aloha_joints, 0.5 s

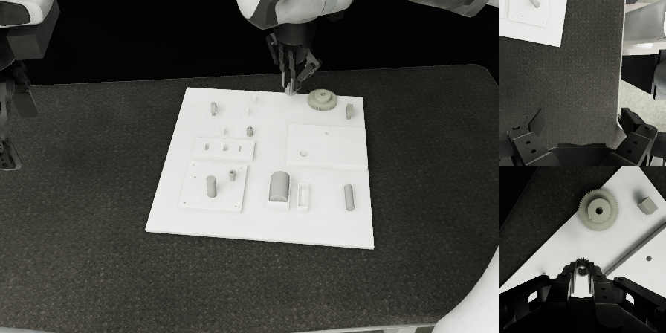R joints 6 35 6 -99 -6 135 24, 661 -123 88, 2 0 -100, -82 -58 -1, 14. L joints 1 -40 1 -154 0 111 46, 323 255 296, -4 -1 -100, -100 -1 4, 85. Camera -124 14 706, 67 -4 -74, -8 -100 -1
[0.012, -0.696, 0.013, -2.683, -0.007, 1.945, 0.801, 1.00, 0.100, 0.612, 0.104, -1.735, -0.099, 2.358, 0.422, 0.17]

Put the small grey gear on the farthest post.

[0.012, -0.696, 0.013, -2.683, -0.007, 1.945, 0.801, 1.00, 0.174, 0.749, 0.109, -1.491, -0.089, 2.227, 0.482, 0.00]
